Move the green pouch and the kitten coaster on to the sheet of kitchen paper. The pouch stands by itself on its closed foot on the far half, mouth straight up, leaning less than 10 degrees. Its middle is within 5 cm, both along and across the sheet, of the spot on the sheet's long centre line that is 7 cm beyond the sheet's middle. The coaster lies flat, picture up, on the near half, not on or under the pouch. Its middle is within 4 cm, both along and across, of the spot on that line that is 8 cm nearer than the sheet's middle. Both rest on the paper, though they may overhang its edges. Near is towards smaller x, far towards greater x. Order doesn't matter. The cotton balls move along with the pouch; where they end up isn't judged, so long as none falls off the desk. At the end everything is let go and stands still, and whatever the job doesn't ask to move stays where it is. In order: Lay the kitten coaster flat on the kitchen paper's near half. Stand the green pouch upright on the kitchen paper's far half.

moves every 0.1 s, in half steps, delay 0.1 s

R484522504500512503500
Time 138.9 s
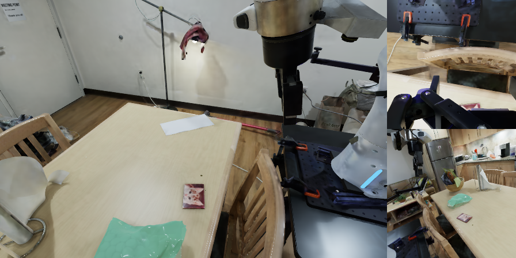C536 R545553337532594511479519404088e636453342

R467546510503524506500
R446580517504540510500
R432606523504552513500
R422622527504560513500
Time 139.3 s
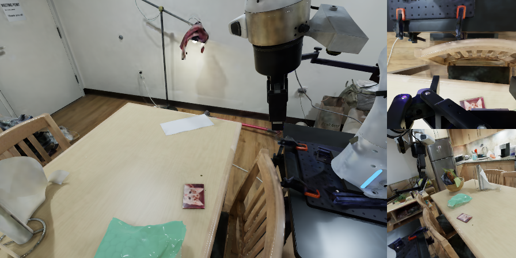C536 R540559339529595509468519407088e632452343

R419628527504562513500
R417630527504564513500
R415630526507564513500
R417630527507566513500
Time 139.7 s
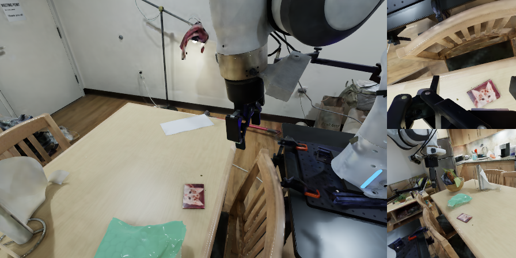C536 R528578343523597502439516422088e616452346

R415630526508564514500
R414628524507564513500
R412628526506564514500
R411630527506566514500
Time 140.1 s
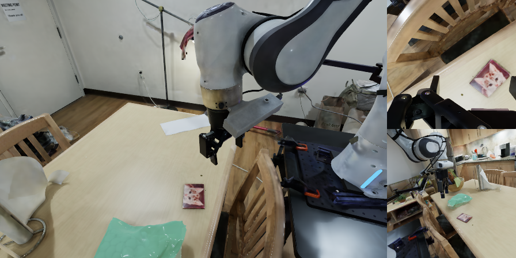C536 R516599346514599499414512450088e596457352

R410634528506566514500
R412636526506564514500
R415636523506562514500
R424628517506554511500
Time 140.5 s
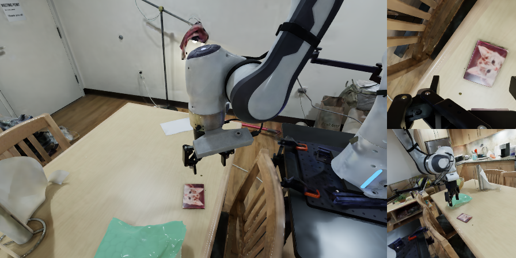C536 R506616350507600498403506477088e581465357

R431620516507546510500
R442602513504534507500
R449588511504522504500
R459568510504514504500
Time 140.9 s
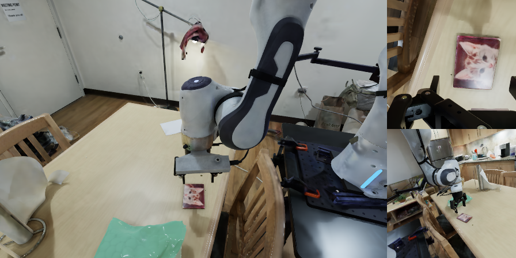C536 R499633352502600498400502499088e567476357

R467554510504510504500
R476532507503506503500
R483516506
R486506506
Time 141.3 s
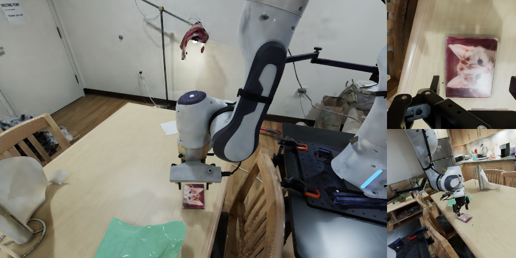C536 R495641353501600499400501503088e561483357

R489500506
R492500506
R494500503
hold
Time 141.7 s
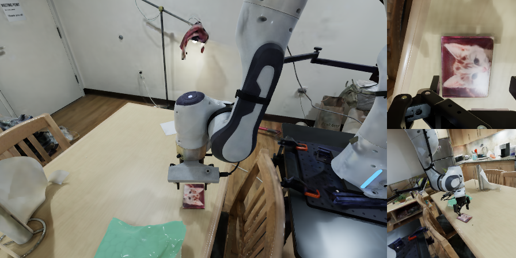C536 R494641353500600499400500504088e560484357

hold
hold
hold
hold
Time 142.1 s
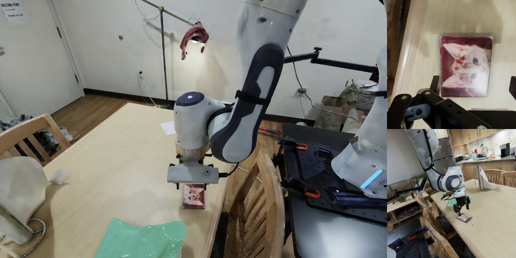C536 R494641353500600500400500504088e560484357

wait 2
R506516500
R510530499500498500500
R511538500
R507542499
R504536499
R499530499
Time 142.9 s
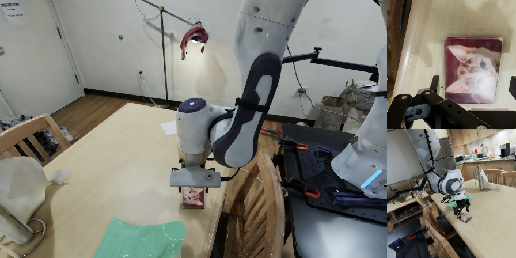C536 R496646353501600500400501503088e558487356

R496524499500498500500
R494516500
R494516500
R496516501
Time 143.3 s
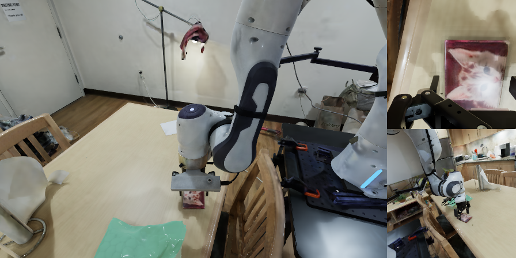C536 R496650353501600500400501503088e556490356

R497518500
R497514500
R499508499
R497504500
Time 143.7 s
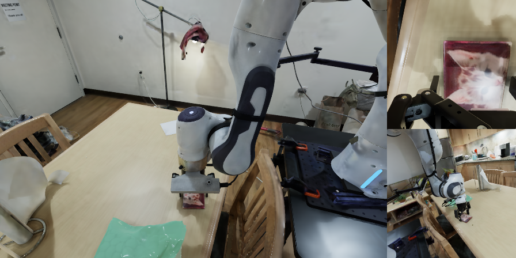C536 R496652353501600500400501503088e555491356

hold
hold
hold
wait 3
R501500499500498500460
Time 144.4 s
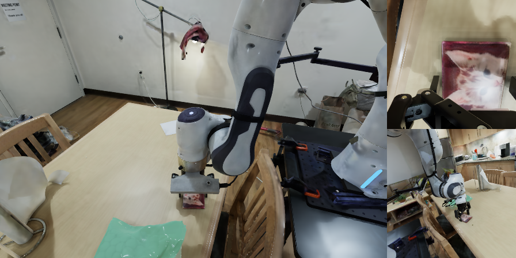C536 R495652353501600500400501503088e555492356

R501500499500498500460
R501500499500498500460
R508502500500498500460
R510478507500498500460
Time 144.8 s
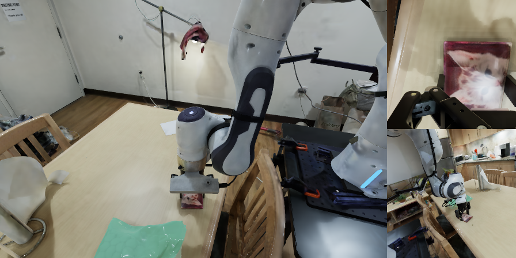C536 R494652353500600500400500503075e555491356

R508452514500500500460
R511428542500492500490
R514402568500486500490
R520396602500480497490
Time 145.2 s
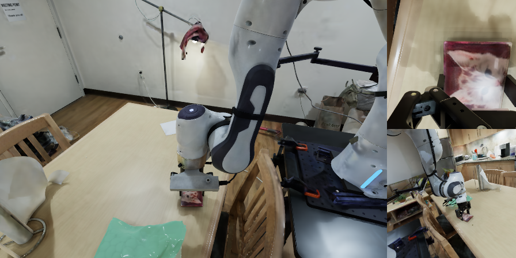C536 R494649356499600500400499501075e556490357

R526398624499476496490
R530414634497472497490
R530428637497470497490
R531444636497468497490
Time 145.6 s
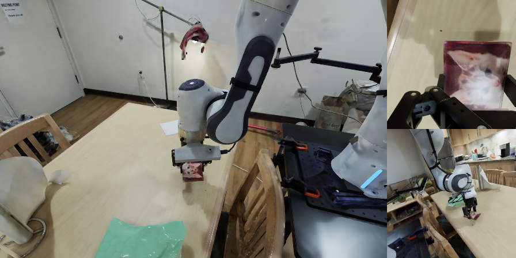C536 R495638375499600501401499489075e563483366

R528454633497468497490
R523462630497468497490
R516466632497468497490
R510472634497468500490
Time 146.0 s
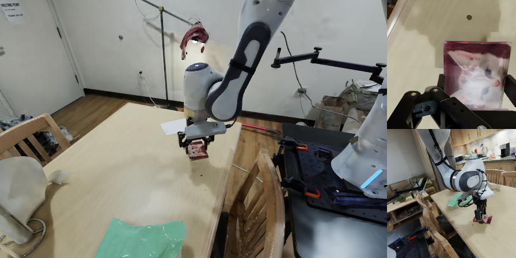C536 R499635397500600501403500474075e568481377

R506476639497468500490
R504484640497468500490
R503492641496468499490
R500500641496468499490
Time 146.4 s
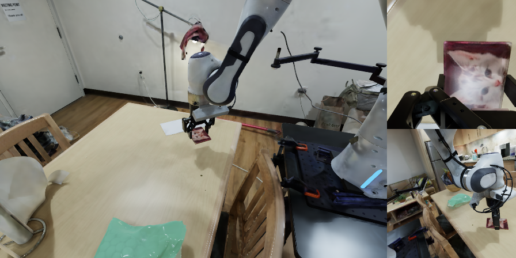C536 R502632419500600502409500459075e573482387

R497506641496468499490
R494512641497468500490
R493516643497468500490
R493522643496470501490
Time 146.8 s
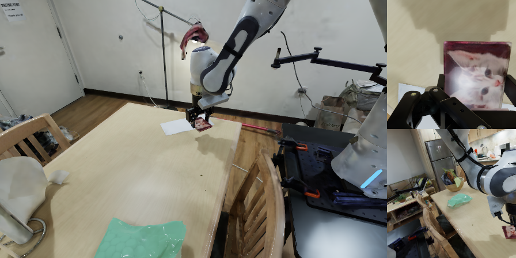C536 R504633441500600502416501445075e576487396

R493526643496470501490
R490536634496476501490
R490542626496480501490
R486552605496488501490
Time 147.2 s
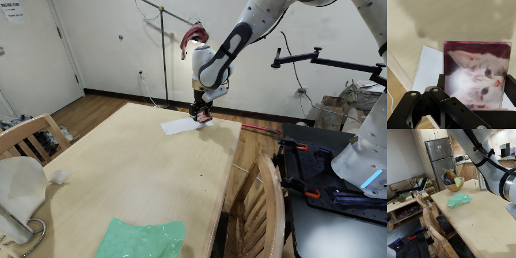C536 R506637462501600502425502434075e577496406

R483556588496492501490
R482556564
R482554547
R483544531
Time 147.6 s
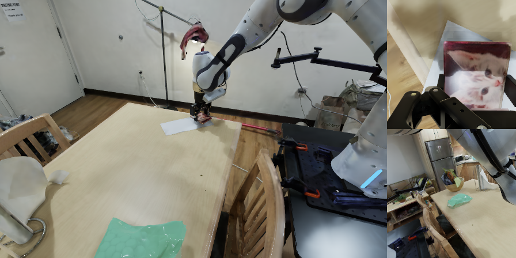C536 R507646473501600501428501431075e577508411

R486532523
R489514517
R490500516
R492500511
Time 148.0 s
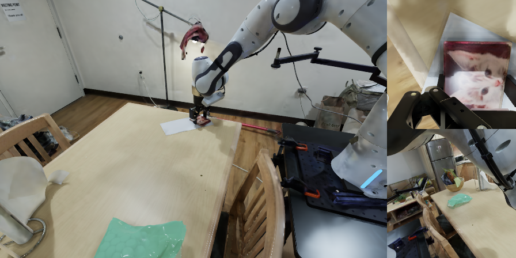C536 R506651475501600501428501431075e576514413

R493500510
R493500510
R494500508
R494500508
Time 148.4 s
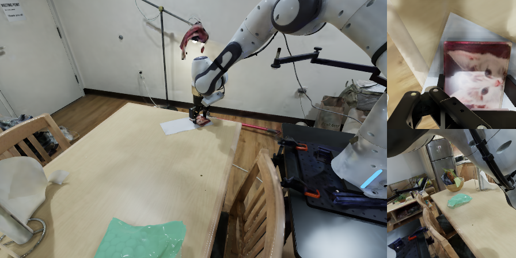C536 R505651476501600501428501431075e576515413

R496500504
hold
hold
hold
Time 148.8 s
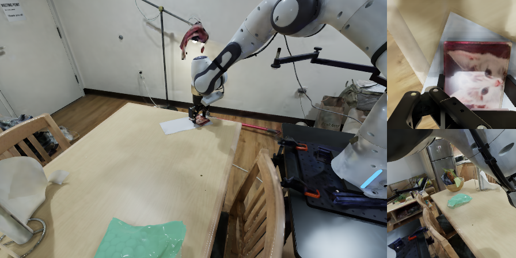C536 R505651477500600500428500431075e576516414

hold
hold
R501500499500500500514
R501500499500500500514
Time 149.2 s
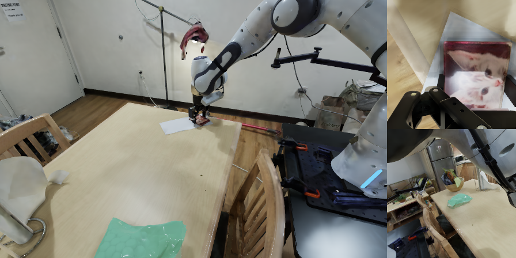C536 R505651477500600500428500431075e576516414

R500470489500500500514
R499442479500500500507
R497414449503496497500
R503390421503492494500
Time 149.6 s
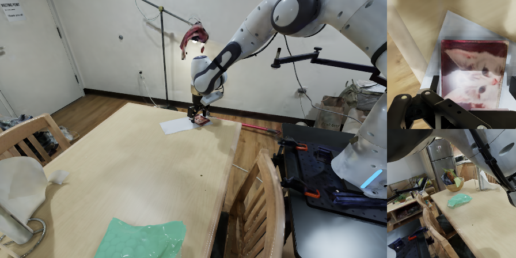C536 R503650476499600500428499430088e576514413

R511388378507482484500
R517394350510474476500
R524410329517466469500
R530422323523460466500
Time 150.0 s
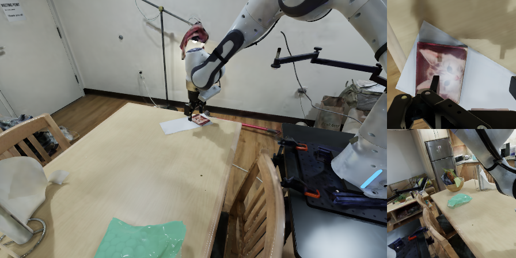C536 R499638462504600502438504422088e574503406

R535434326530456467500
R538442332533456470500
R538446337535456473500
R537450342537454477500
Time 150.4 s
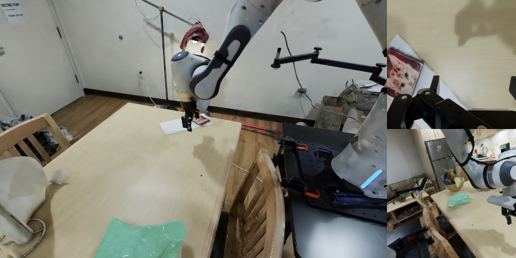C536 R497633436516597518463523410088e568491390

R534452344537454483493
R532454346538452487493
R530458349538452493485
R525460350537452497491
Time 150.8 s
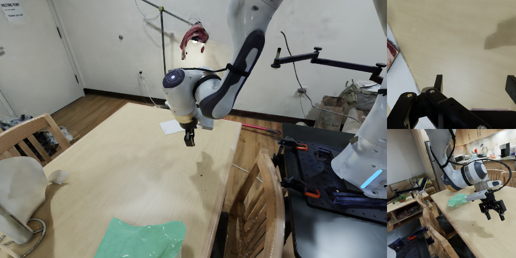C536 R496631408516589542496543410079e563484371

R524462351535450501483
R521462354535450504491
R520464356535448510483
R517466356533448513491
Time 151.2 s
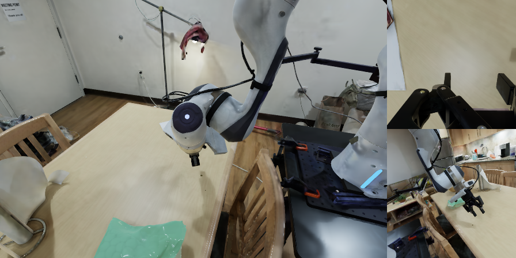C536 R496630386503581558519556420061e562481356

R514468356528446517488
R514468356525444520500
R511468356523444523495
R510470354520442523500
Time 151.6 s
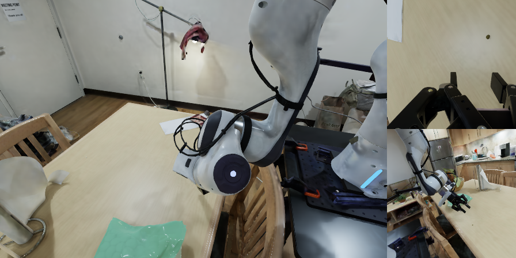C536 R494629362477572566538569438048e563481341

R508472353516442524500
R508476353513440524500
R507480357507440524500
R508486361503440523500
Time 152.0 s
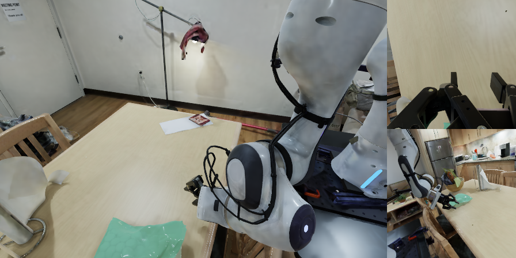C536 R492627337448562559548578460047e566481330

R508494378500448520500
R510498391500456517500
R510502411499470513500
R510504425497478508500
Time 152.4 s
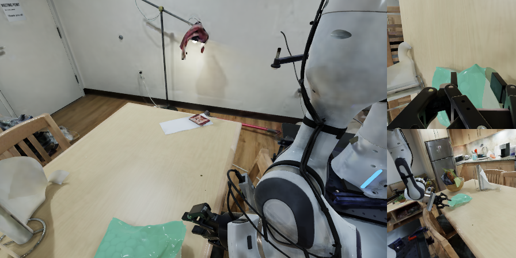C536 R491627315428556541550583476047e568482323

R506506443496484507500
R503506458497488506500
R503504477497494506500
R506502492
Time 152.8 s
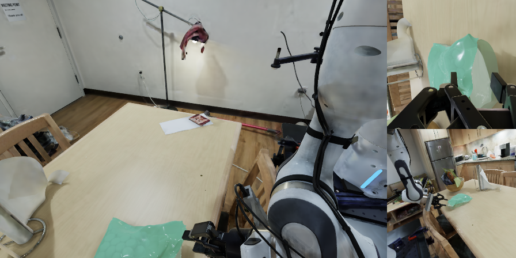C536 R492628306423554534550584481047e568484319

R506498500
R507496504
R507496504
R508496506
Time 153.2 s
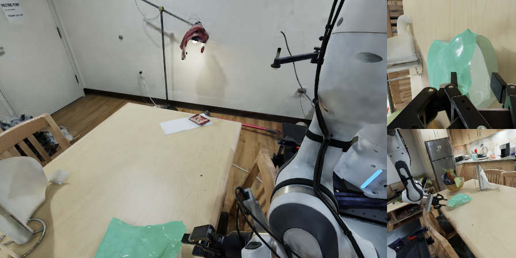C536 R491629304422553533550585481047e567485319

R508496506
R508496506
R507496507
R503494506
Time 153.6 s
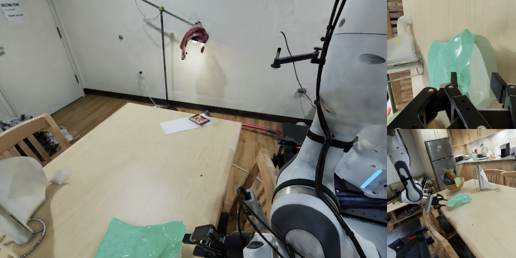C536 R492629305422553533549585479047e567485318

R501494504
R500492503
R500492500
R500492500
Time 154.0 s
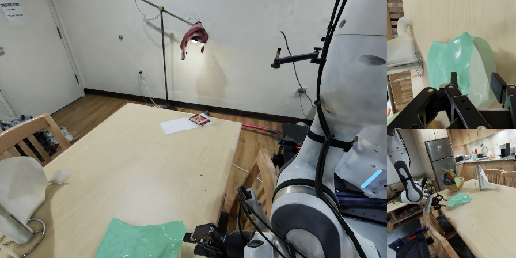C536 R492629305422553533549585480047e568484318

R501494499
R501496499
hold
hold
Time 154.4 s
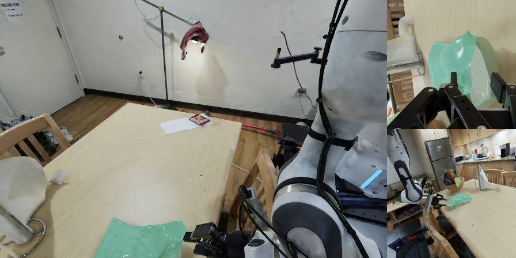C536 R492628305421553533548585480047e568484318

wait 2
R486504506
R473506510
R460510514
R453514516
R460518509
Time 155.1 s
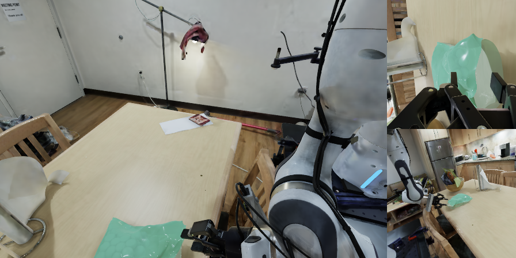C536 R489627307421551533547586480047e568484319

R462524507
R465528507
R466532506
R469532506500500494500
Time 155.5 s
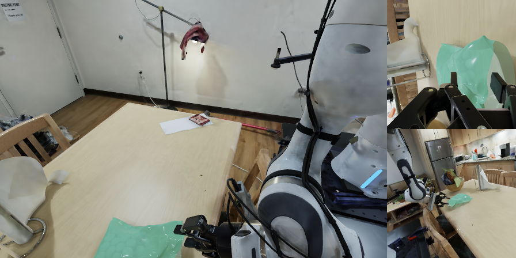C536 R486627309420551533547586480047e567484320

R470534504500500494500
R470532501500500494500
R469532503500500494500
R469532503500500494500
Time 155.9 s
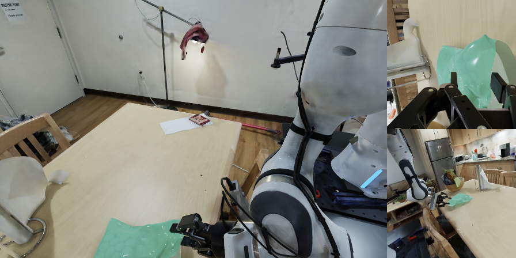C536 R483628310421551533547586479047e566485321

R473530501501500493500
R479530501501498493500
R484528499501498493500
R486526497503498494500
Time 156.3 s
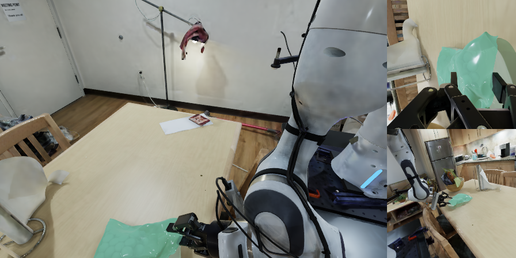C536 R481628311421552533547586478047e565486321

R486526497
R486524497
R487524499
R492518500
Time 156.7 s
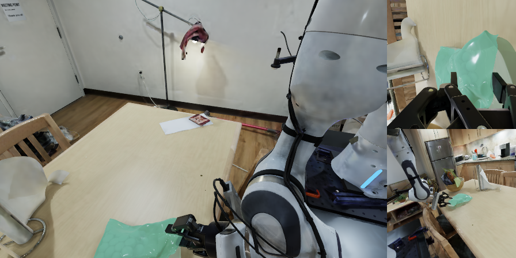C536 R480630310422552533548585480047e564488321

R496510499
R500504497
R503498494
R504494496
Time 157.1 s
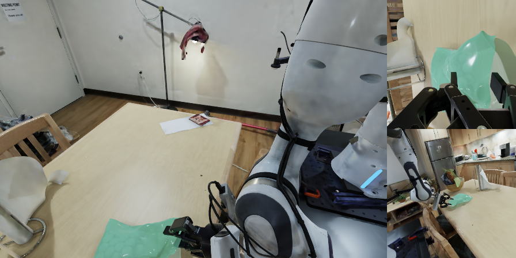C536 R479632311422553533549585480047e562489321

R504494499
R501494501
R501494504
R501494504
R501494501
R501494501
R503494500
R501494501499500501460
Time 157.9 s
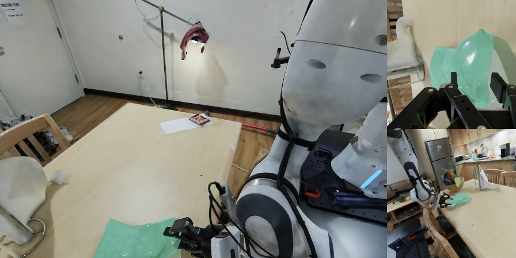C536 R479632310422553533549585480047e562489321

R501494501499500501460
R501494501499500501460
R504496501500500500466
R507500501500500500467
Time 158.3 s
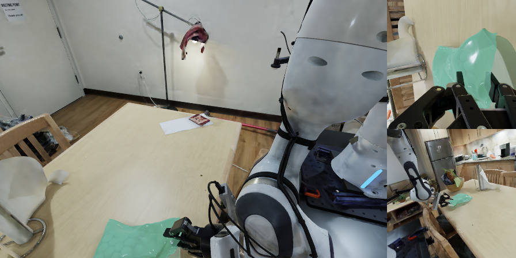C536 R479631310422553533549585480033e563489321

R508504503499500499468
R500482503499500499469
R492458503
R477420503
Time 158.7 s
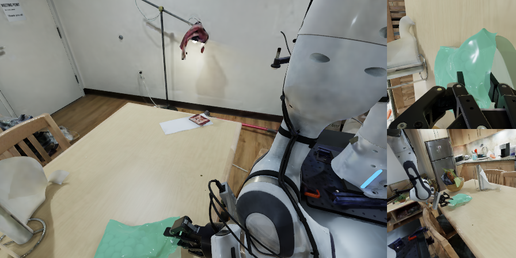C536 R479630310421552533548585480032e563487322

R467392504500500497470
R458364506500502492471
R452346509501502487473
R446336514501502484474
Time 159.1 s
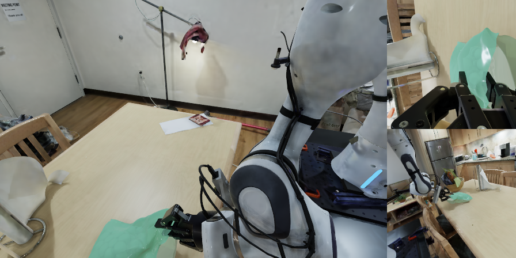C536 R473616310422553532549585480026e568480326

R443334520501502484476
R448360558500502483476
R452388591500500483476
R462424626500500483490
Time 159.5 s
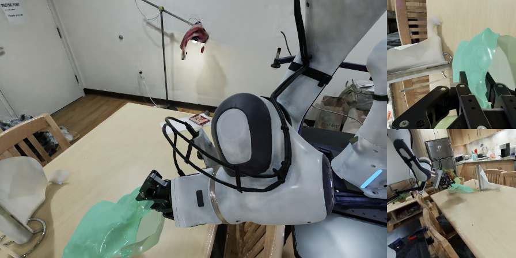C536 R465594315426559533556581481025e577469335

R472450647500502483490
R480468656500502483490
R485474651499502484490
R486476650499500484490
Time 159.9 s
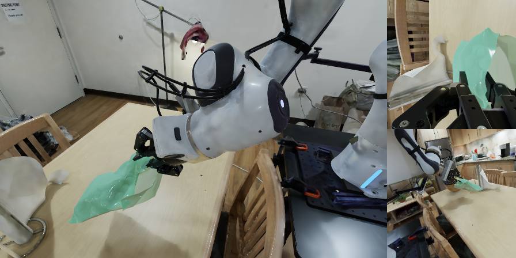C536 R461587338431565534562576481025e580465344

R485476649499498484490
R482478649500498486490
R476478649499498487490
R473482649499500487490
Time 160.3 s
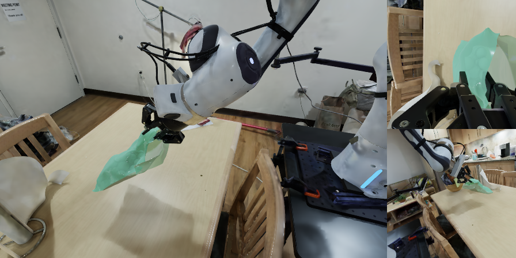C536 R462586363438571534569570481025e581464352

R469486650500498489490
R466492644500498489490
R463500641500498489490
R462504632499498490490
